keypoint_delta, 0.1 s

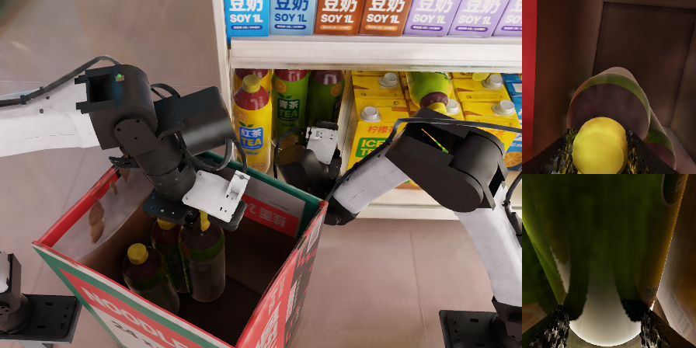R 119 759 645, 16 27 95, 98 5 -18, 46. L -93 600 364, 22 98 -2, -38 6 -92, 31. Camera 925, 0 80 60, 100 0 0

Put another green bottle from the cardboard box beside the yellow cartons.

R505502509514508498505499497 L474448483543486504518492447
